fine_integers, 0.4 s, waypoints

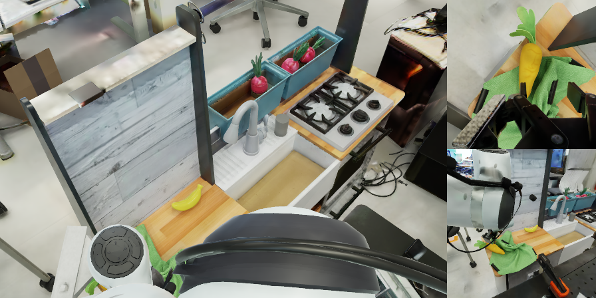R 579 216 105, 37 -5 -93, 67 -68 30, 54. Camera 182 290 910, 48 -43 -76, -67 -74 0
57893,21642,10526,26677,11499,4743,5355

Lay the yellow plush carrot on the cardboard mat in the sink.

59366,23934,9546,27400,9750,4995,5316
